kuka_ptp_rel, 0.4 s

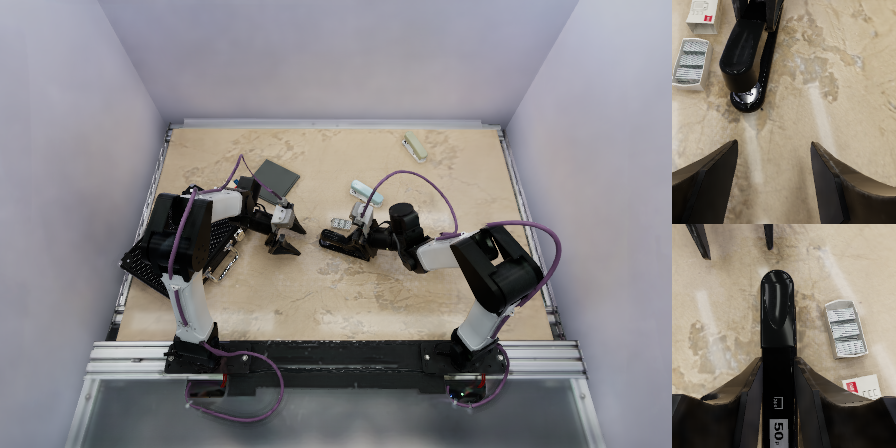R joints 28 100 34 36 -38 -19, 296 -35 50, 30 86 -40, 94 -34 -2, 23. L joints -11 115 64 -37 68 87, 303 99 44, -17 -91 -38, -98 18 1, 61. Camera -135 4 957, 47 0 -88, 0 -100 0

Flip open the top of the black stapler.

R: PTP_REL {A1 -0.27, A2 2.56, A3 -0.14, A4 1.21, A5 -2.56, A6 -2.23}
R: GRIP(8.3)
